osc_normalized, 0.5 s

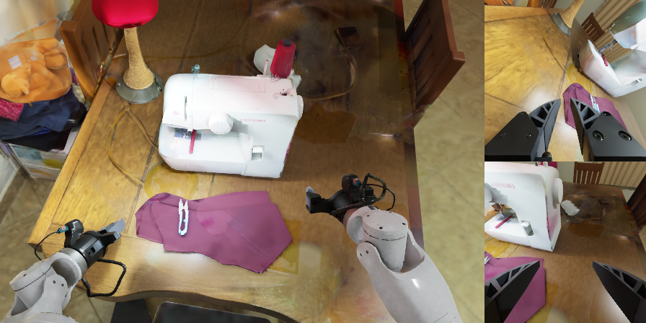R 489 -217 195, 74 27 -62, 34 -94 0, 89. L 362 284 47, 83 -27 -50, 16 -73 66, 26. Camera 3 2 1039, 53 0 -85, 15 -98 10

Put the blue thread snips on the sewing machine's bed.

[0.000, 0.000, 0.000, 0.000, 0.000, 0.000, -1.00, 0.030, -0.329, 0.099, 0.423, -0.033, 0.033, 0.09]
